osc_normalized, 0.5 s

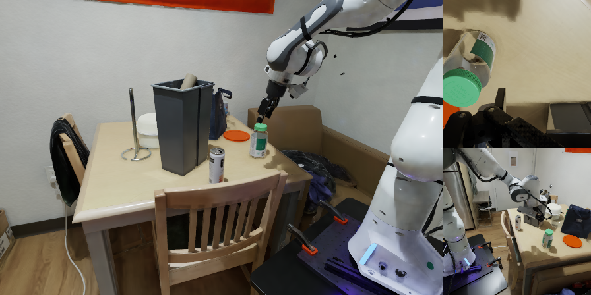R 525 -114 224, 23 9 -97, -30 95 2, 88. Camera -55 641 525, 67 -61 -42, -66 -75 5

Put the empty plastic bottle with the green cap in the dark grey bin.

[0.187, -0.249, -0.059, -0.001, -0.020, 0.012, -0.99]
